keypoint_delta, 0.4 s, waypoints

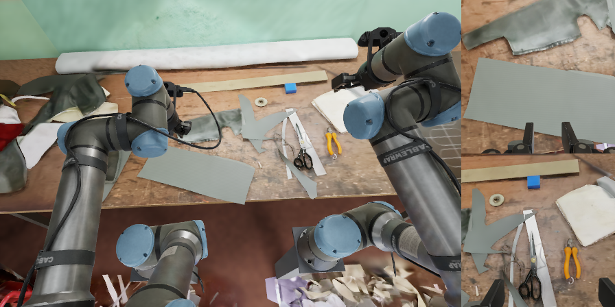R 349 529 551, -1 87 50, 100 -1 3, 88. L -199 662 487, 2 97 26, 99 1 -10, 30. Camera 967, -2 85 52, 100 2 0

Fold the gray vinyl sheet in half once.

L624588496494506460505506468
